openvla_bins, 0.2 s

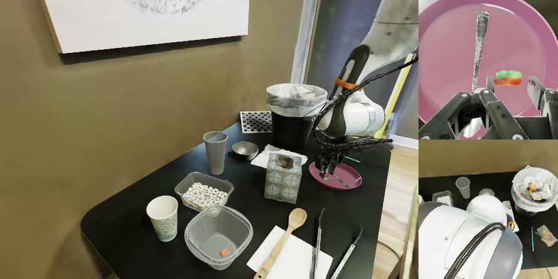R 472 136 846, 5 89 45, -93 20 -30, 46. Camera 562, -4 -88 -47

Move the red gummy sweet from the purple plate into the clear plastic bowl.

128 129 129 128 128 128 132
